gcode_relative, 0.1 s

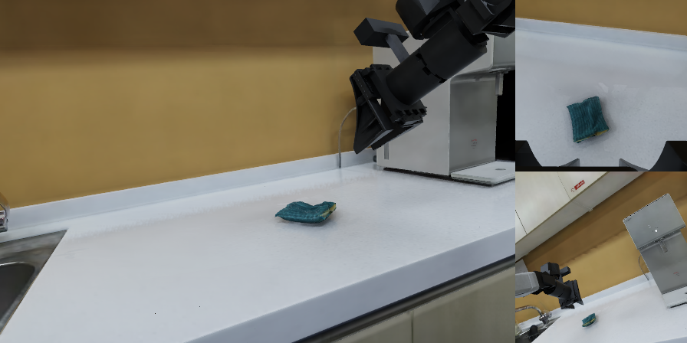R 507 96 143, 83 22 -51, 25 -97 -2, 44. Camera 103 449 211, 92 -35 -18, -37 -92 -10

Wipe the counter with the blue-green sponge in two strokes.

G91 G1 X7.5 Y4.4 Z-4.3 A0.2 B-0.5 C0.7 S41.1
